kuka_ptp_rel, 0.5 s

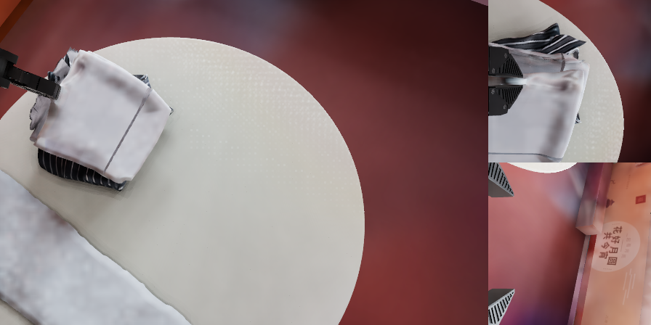R joints 5 -14 -21 -139 12 74 48, 478 -340 176, 77 21 -60, 26 -97 -1, 108. L joints -80 67 -73 -58 66 70 -33, 521 520 147, 30 -25 -92, -5 -97 25, 10. Camera 200 32 957, 35 12 -93, 33 -94 0

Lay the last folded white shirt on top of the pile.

L: PTP_REL {A1 1.23, A2 -2.22, A3 -2.30, A4 5.90, A5 -3.55, A6 -4.77, A7 -5.08}
L: GRIP(0.0)
